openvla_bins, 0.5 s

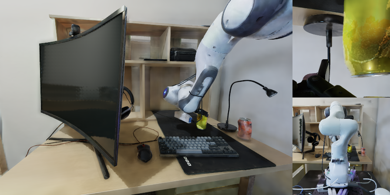R 388 115 811, 81 42 41, -39 -15 91, 88. Camera 367, 1 -98 -18

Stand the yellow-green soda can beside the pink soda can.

139 134 134 129 127 128 247
